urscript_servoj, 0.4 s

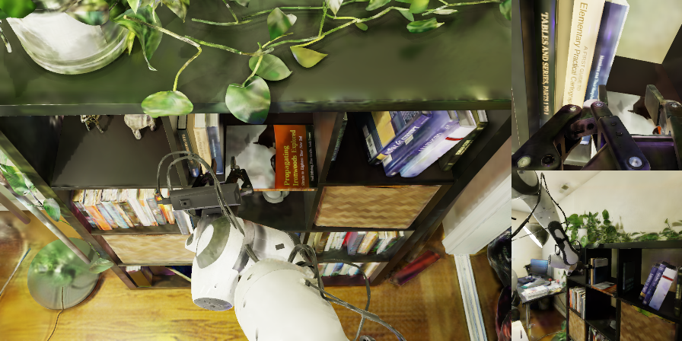R joints 10 -3 11 -142 -140 140 -36, 594 162 522, 96 -6 -26, -1 -98 18, 41. Camera 76 118 1518, 45 -2 -89, -5 -100 0
servoj([0.1781, -0.0496, 0.1970, -2.4802, -2.4488, 2.4390, -0.6349])
rq_move(135)

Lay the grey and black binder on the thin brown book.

servoj([0.1979, -0.0613, 0.2117, -2.4861, -2.4766, 2.3970, -0.4290])
rq_move(134)
